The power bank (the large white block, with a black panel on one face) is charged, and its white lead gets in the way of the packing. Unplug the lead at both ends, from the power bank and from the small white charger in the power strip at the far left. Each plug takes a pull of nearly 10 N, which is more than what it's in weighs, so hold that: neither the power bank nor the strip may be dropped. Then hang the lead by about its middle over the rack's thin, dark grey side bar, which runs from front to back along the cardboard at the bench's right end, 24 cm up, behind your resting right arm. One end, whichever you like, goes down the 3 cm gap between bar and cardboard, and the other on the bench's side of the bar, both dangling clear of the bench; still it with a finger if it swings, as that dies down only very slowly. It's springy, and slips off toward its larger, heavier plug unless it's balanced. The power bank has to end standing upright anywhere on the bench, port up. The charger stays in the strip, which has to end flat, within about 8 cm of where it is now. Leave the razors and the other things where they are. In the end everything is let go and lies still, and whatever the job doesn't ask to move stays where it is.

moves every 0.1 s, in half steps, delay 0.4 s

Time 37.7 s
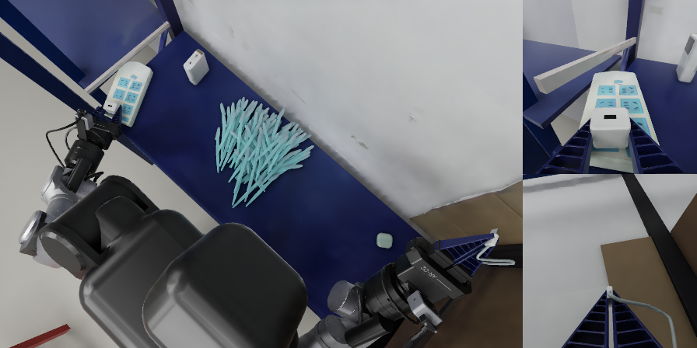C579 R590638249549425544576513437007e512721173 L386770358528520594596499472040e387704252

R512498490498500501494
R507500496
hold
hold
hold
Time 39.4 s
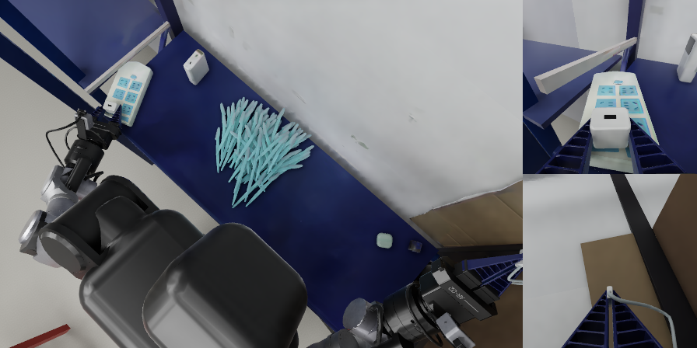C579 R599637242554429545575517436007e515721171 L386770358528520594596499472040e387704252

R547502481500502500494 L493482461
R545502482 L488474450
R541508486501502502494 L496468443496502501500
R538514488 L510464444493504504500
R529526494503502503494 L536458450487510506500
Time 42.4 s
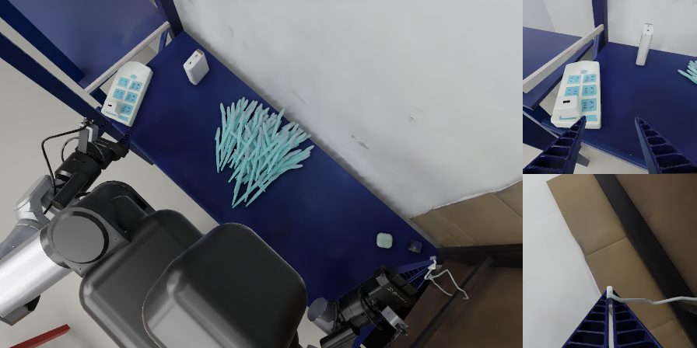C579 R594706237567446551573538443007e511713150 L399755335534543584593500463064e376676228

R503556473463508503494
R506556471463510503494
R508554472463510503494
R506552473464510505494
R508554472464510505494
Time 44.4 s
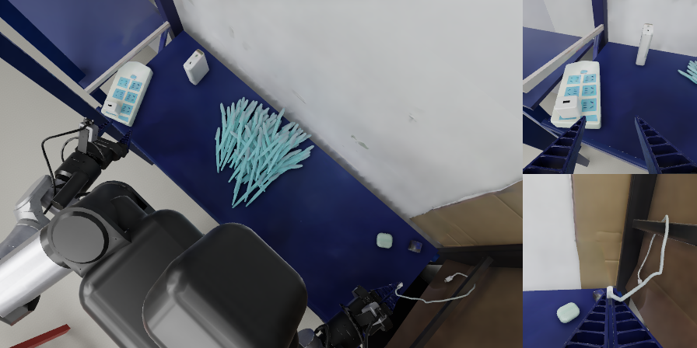C579 R592746222580506560560486421007e491703143 L399755335534543584593500463064e376676228

R514504501492500499500
R507500499494500500508
R503496500
R500496500500500500515
R500498500500500500515
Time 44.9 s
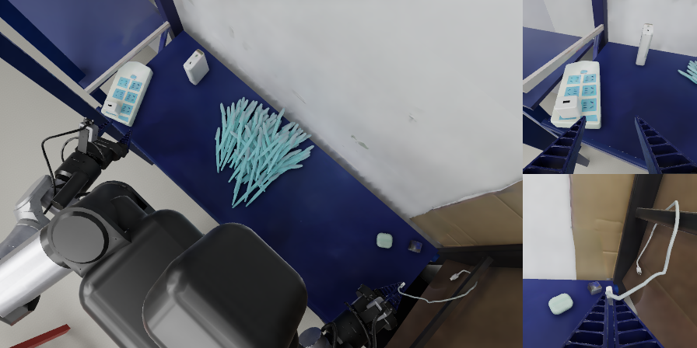C579 R595750222580514559560479423013e491705145 L399755335534543584593500463064e376676228

R499498498500500500530
R497500497500500500522
R496498495500500500527
R493500495500500500517
R482498489502500499511
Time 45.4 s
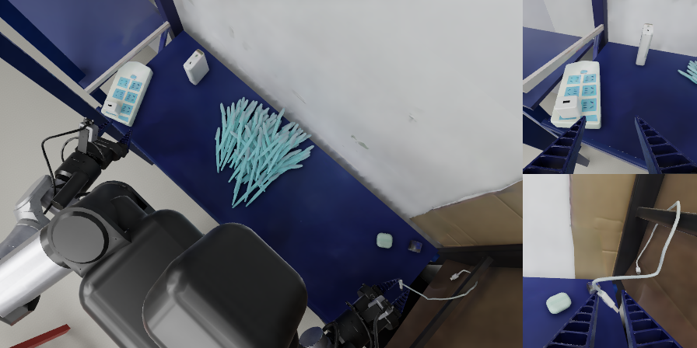C579 R595750222580515559560478423036e490705146 L399755335534543584593500463064e376676228

R474496483e505474466
R462496475502496499500e508462454
R450494472503494497500
R448496468503496497500
R451498471
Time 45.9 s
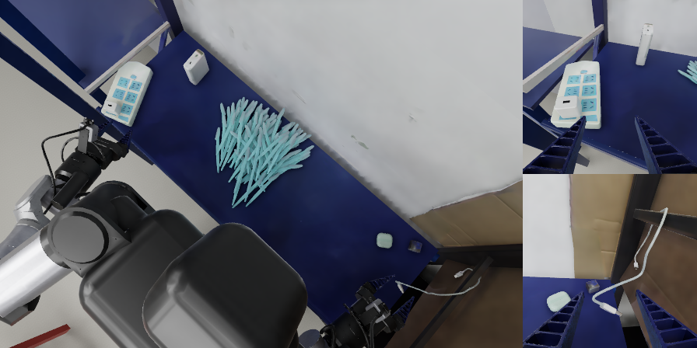C579 R593749219580513558560478423069e489703144 L399755335534543584593500463064e376676228

R465500478500498500500
R474500485e506480482
R486500493
R493504498
hold
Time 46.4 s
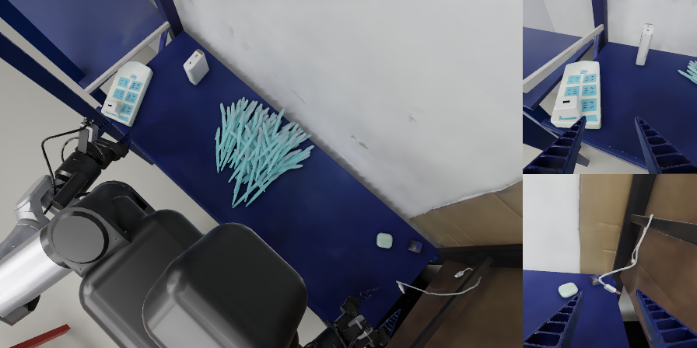C579 R582747212579510561561478424069e489694134 L399755335534543584593500463064e376676228

hold
hold
hold
hold
hold
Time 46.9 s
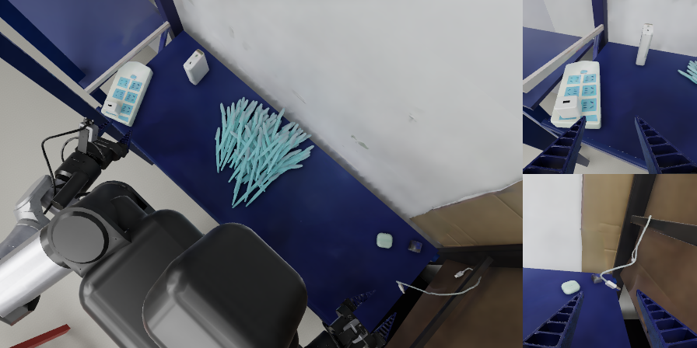C579 R580747211579509561561478424069e490691132 L399755335534543584593500463064e376676228

hold
hold
hold
hold
hold
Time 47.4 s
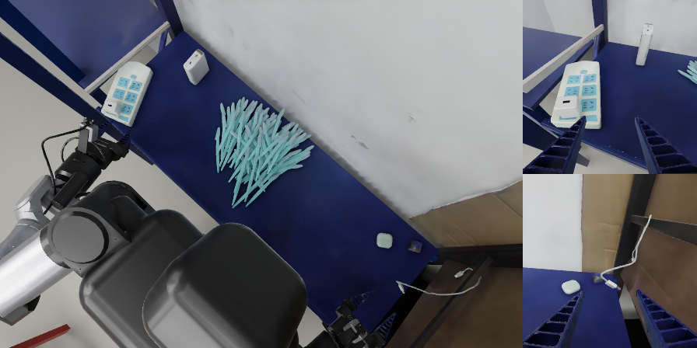C579 R580747211579510561562478424069e490691132 L399755335534543584593500463064e376676228

hold
hold
hold
hold
hold
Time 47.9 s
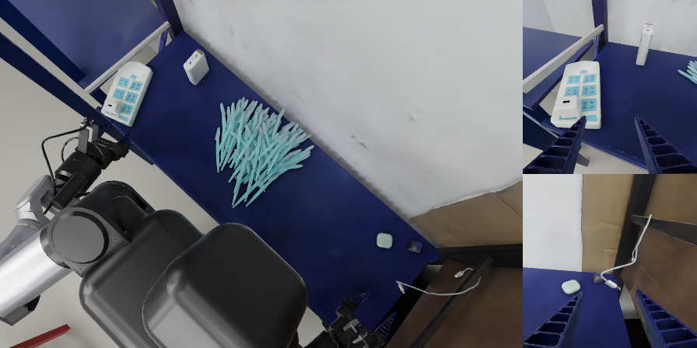C579 R580747211579510561562478424069e490691132 L399755335534543584593500463064e376676228

done
